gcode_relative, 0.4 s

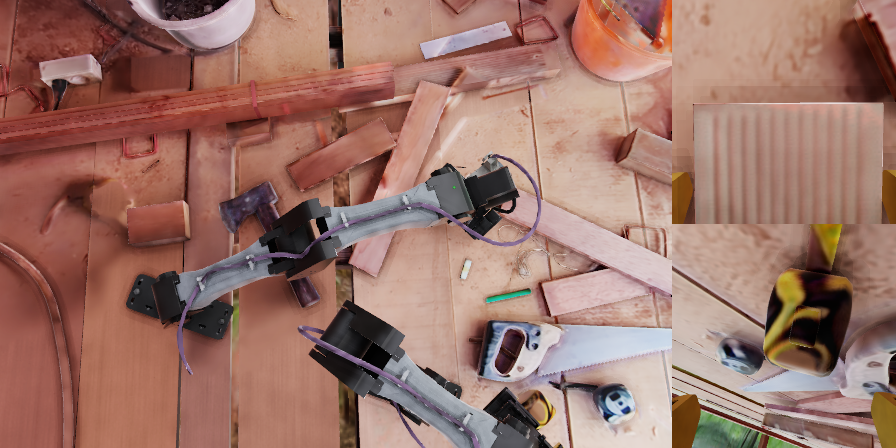R 13 -437 101, 31 -47 -83, 50 82 -28, 86. L 379 -231 20, 35 -20 -91, -48 -88 0, 93. Camera 32 -79 1097, 20 7 -98, 32 -95 0

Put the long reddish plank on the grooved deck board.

T1 G91 G1 X28.6 Y3.4 Z4.8 A2.6 B9.1 C18.6 S85.2
T2 G91 G1 X-3.7 Y3.1 Z44.9 A-1.9 B-1.6 C0.1 S93.0
